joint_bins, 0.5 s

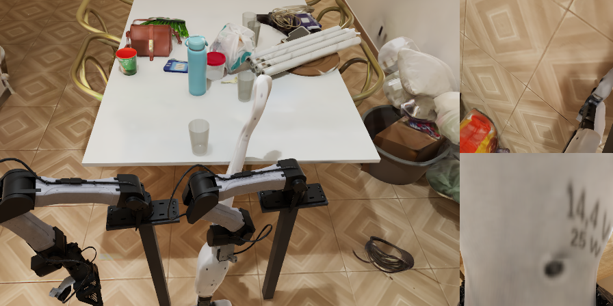R joints 96 179 44 61 38 -91, 84 -8 -288, 60 29 -75, -13 96 26, 61. L joints 101 158 54 -3 -31 -15, -119 405 -247, -45 -36 -82, 80 24 -55, 94. Camera -647 102 907, 68 -13 -72, -16 -99 3

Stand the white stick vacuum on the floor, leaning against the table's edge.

126 125 124 130 127 127 255 128 128 128 128 128 128 255
